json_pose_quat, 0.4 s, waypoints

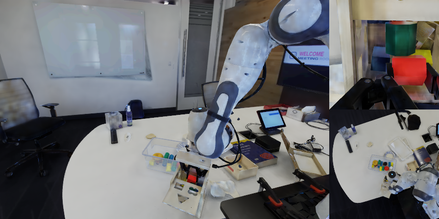R 378 303 105, 0 0 -100, 65 76 0, 41. Camera -152 611 664, 90 -28 -35, -29 -96 2
{"arm": {"position": [0.378, 0.303, 0.105], "rotation": [0.001, -0.345, -0.938, 0.000], "gripper": 0.041}}

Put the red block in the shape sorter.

{"arm": {"position": [0.375, 0.300, 0.121], "rotation": [0.000, -0.346, -0.938, 0.001], "gripper": 0.056}}
